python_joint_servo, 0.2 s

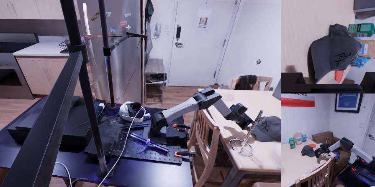R joints 20 157 111 17 0 -86, 664 189 87, 83 29 -48, 48 9 87, 39. Camera -4 -630 831, -11 83 -54, 99 13 0
arm.servo_j([0.341, 2.747, 1.943, 0.301, 0.002, -1.497])
arm.gripper.move(0.039)

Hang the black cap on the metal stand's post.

arm.servo_j([0.340, 2.788, 1.978, 0.299, 0.001, -1.500])
arm.gripper.move(0.041)
